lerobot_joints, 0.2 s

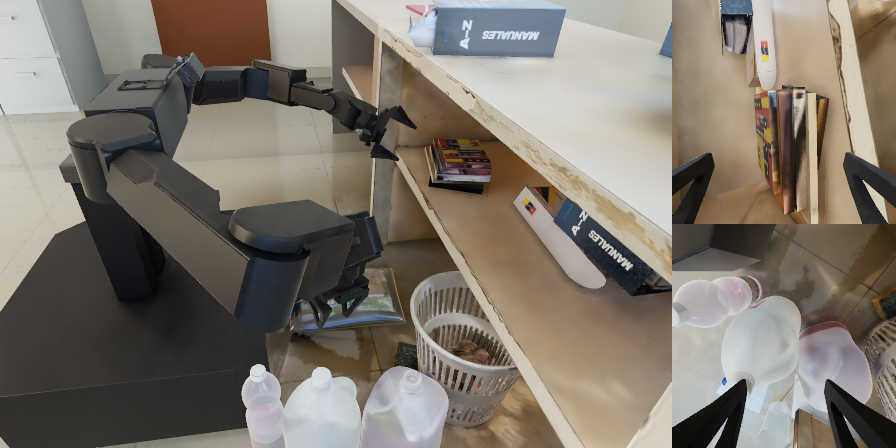R joints -87 53 111 -101 -51 65 52, 328 -287 -33, -12 -7 -99, 88 46 -14, 60. L joints 71 -50 -78 92 -4 -18 -10, 590 186 109, 78 -51 -37, -36 12 -93, 100. Camera 252 -850 573, 12 82 -56, 99 -14 0
{"right_j1.pos": -87.4, "right_j2.pos": 53.5, "right_j3.pos": 111.0, "right_j4.pos": -100.7, "right_j5.pos": -51.2, "right_j6.pos": 65.5, "right_j7.pos": 52.0, "right_grip.pos": 60, "left_j1.pos": 70.8, "left_j2.pos": -50.3, "left_j3.pos": -78.2, "left_j4.pos": 91.5, "left_j5.pos": -3.7, "left_j6.pos": -17.8, "left_j7.pos": -9.8, "left_grip.pos": 100}

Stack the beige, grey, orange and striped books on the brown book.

{"done": true}
